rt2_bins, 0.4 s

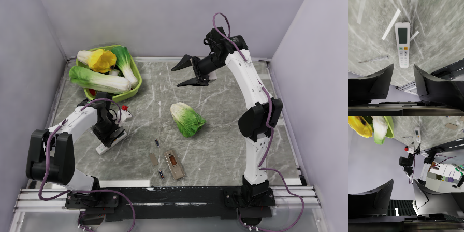R 366 -23 317, -4 77 -64, -89 -32 -33, 62. L 236 280 63, 11 -11 -99, -75 -66 -1, 61. Camera -191 19 969, 51 -3 -86, -1 -100 3

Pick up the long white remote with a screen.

0 128 128 128 129 128 129 74 128 128 127 129 128 129 73
